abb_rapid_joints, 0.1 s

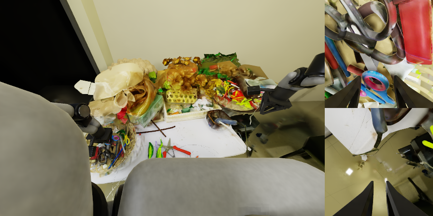R joints -107 66 -116 -87 36 24 -57, 390 -409 214, -1 1 -100, 89 -46 -1, 16. L joints -70 70 -99 -91 -80 -42 -10, 323 370 40, 0 0 -100, 4 100 0, 43. Torso joints 539. Base. Camera 63 61 574, 69 0 -72, 0 -100 0
T_ROB_R: MoveAbsJ [-107.0,66.2,-115.5,-86.6,35.7,24.4,-57.4], vmax, fine, tool0;
T_ROB_R: g_MoveTo 16.5;
T_ROB_L: MoveAbsJ [-69.9,70.1,-98.9,-90.8,-80.1,-41.6,-9.6], vmax, fine, tool0;
T_ROB_L: g_MoveTo 43.4;
Set_torso [539.0];
Set_base [0.0,0.0,0.0];

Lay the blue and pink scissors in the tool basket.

T_ROB_R: g_MoveTo 17.0;
T_ROB_L: MoveAbsJ [-70.0,70.3,-98.8,-90.8,-80.1,-42.2,-9.6], vmax, fine, tool0;
T_ROB_L: g_MoveTo 51.0;
